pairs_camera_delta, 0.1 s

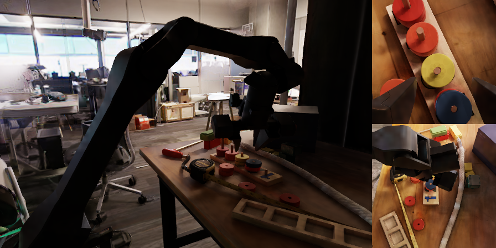R 153 59 599, -3 77 63, 100 -3 8, 48. Camera 249, -2 -98 -21

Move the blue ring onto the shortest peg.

position x=+13 y=+8 z=-19 rotation rx=+0.4 ry=+2.6 rz=+0.8 grip=+1
